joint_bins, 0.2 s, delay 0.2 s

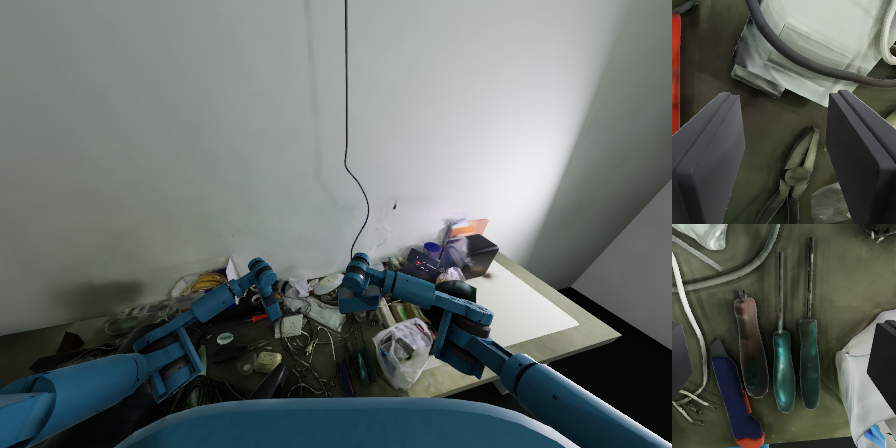R joints 154 -103 17 61 55 -95 -118, 486 -65 173, 3 1 -100, 10 -100 0, 72. L joints -125 -83 142 -78 -31 96 8, 535 287 108, -1 0 -100, -82 -57 0, 32. Torso joints 417. Base. Camera 54 -2 867, 85 1 -53, 0 -100 -3

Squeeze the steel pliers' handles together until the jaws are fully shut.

128 128 128 128 128 128 128 255 126 130 130 127 125 127 140 113 128 128 128 128
